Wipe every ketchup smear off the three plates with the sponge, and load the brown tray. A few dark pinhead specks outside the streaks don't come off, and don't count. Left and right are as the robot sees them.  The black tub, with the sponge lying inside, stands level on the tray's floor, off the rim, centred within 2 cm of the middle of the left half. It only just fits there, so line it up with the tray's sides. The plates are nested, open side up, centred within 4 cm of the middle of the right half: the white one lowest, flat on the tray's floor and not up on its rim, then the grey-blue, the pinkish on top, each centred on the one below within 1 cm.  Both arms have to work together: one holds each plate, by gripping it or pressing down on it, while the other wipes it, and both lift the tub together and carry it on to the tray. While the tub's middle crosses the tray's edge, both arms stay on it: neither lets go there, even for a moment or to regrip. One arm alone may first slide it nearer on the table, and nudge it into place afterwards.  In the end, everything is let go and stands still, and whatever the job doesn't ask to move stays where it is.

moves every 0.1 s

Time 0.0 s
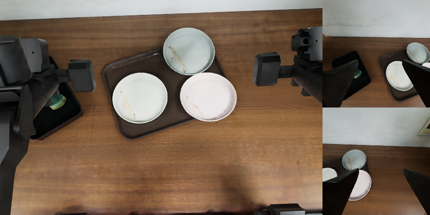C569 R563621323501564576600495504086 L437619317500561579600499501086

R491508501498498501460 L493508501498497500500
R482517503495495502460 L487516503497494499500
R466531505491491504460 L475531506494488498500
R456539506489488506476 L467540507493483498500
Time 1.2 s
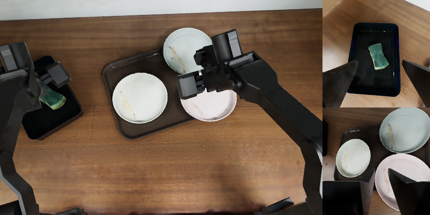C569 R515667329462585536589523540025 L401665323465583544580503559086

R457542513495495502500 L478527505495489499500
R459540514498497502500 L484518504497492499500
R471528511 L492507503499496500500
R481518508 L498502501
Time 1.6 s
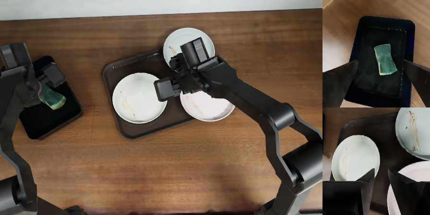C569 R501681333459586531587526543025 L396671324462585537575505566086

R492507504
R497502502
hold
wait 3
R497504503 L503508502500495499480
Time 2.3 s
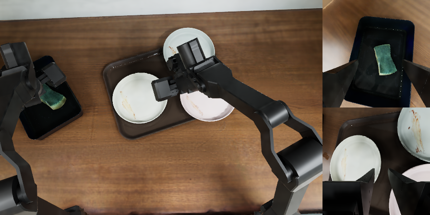C569 R499683334459586531587526542025 L396671324461585537574505567080

R495510507499501500500 L507515504500490499480
R493516509 L510531505500486499492
R491518509 L511543506500484500508
R491518507 L507540504500490500500
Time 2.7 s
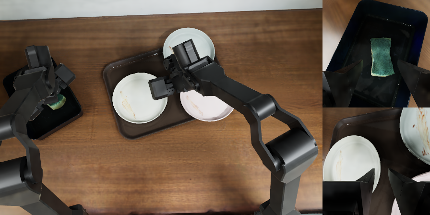C569 R497689337459586530587527541025 L400684326455585529561505579066

R491515507 L503531501
R493513505 L499520500
R495510504 L500517500
R498506502 L500509500
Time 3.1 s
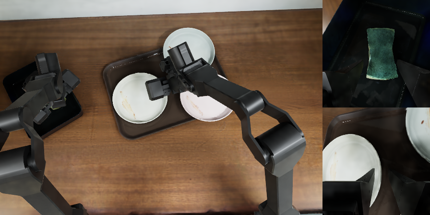C569 R494694338459586530587527541025 L400692326455585529560505580065

R499501501 L500504499
hold
hold
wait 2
R500500500499500500474 L501500499500501500463
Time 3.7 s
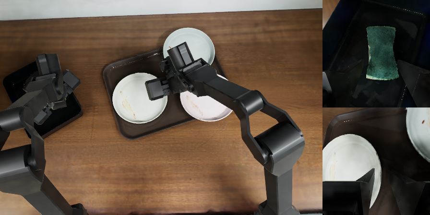C569 R494694338459586530587527541018 L400692326455585528560505580058

R500499501500500500474 L500499500500500500463
R500500500500500500488 L500500500500500500477
L500500501501500500490
L500500500500500500490
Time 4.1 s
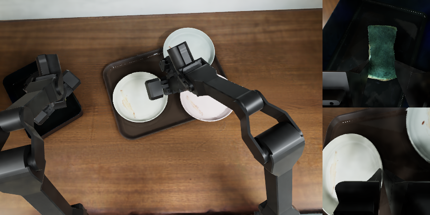C569 R494694339459586531587527542001 L400693326455585529560505580039

L500500500500500500490
hold
hold
hold
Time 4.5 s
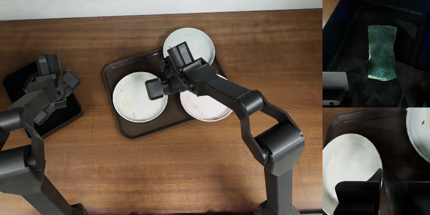C569 R494694339459586530587527542001 L400693326455585529560505580039

hold
R503500499501494500499 L500486500
R506499499502487500499 L500473499
R506500498501486499499 L504458501500503500490
R504500498500488499499 L508453500500506500490
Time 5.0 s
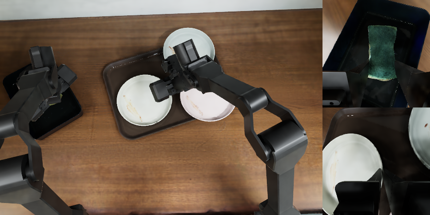C569 R496694338455586525580526554001 L401681326456585529561505579039

R502501499500493500499 L524468499501519500490
R501500499500497500499 L537486499501529501490
L546499498500536501490
L548499498501537501490
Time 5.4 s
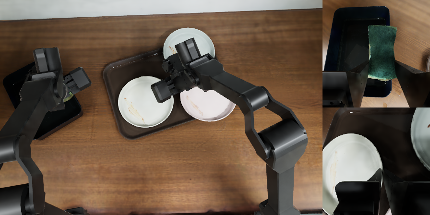C569 R497694337454586523578526557001 L415675326471584545587504548039

L548501497501537501490
L548500498501537501490
L549503497500537501490
L548505496500537501490
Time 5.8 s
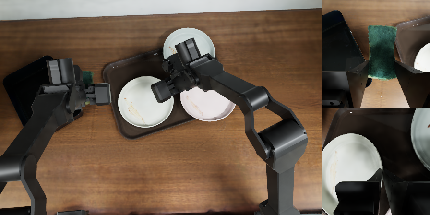C569 R497694337454586523578526557001 L434676325497584554600504499039

L548506496501537501490
L549508496501537501490
L549509496501538501490
L549511495501538501490
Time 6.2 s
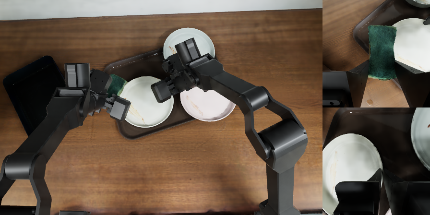C569 R497694337454586523578526557001 L451678325521583551589504455039

L546511496501536500490
L544510496501534500490
L532507497501525500490
L521504498501516501490
